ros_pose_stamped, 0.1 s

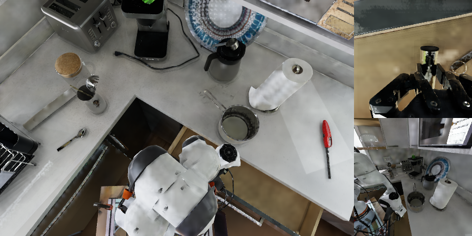R 233 -270 -122, 0 2 -100, 69 72 1, 31. Camera 85 -85 1015, 34 0 -94, -1 -100 0
pose: {position: {x: 0.2332, y: -0.2700, z: -0.1219}, orientation: {x: -0.372, y: -0.928, z: -0.009, w: 0.005}}
gripper: {position: 0.0308}

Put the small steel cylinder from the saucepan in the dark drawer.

pose: {position: {x: 0.2307, y: -0.2758, z: -0.1385}, orientation: {x: -0.375, y: -0.927, z: 0.000, w: 0.000}}
gripper: {position: 0.0002}
